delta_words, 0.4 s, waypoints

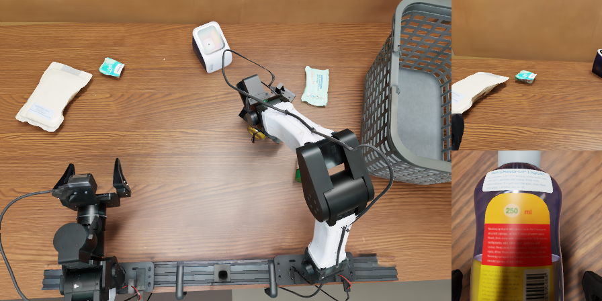R 148 874 365, 22 91 34, 80 3 -60, 88. L -270 712 182, -10 9 99, 99 -3 11, 98. Camera 903, 3 95 30, 100 -3 0

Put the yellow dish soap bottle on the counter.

R down 4 near 9 tipaway 9 tipright 9 L right 0 tipaway 0
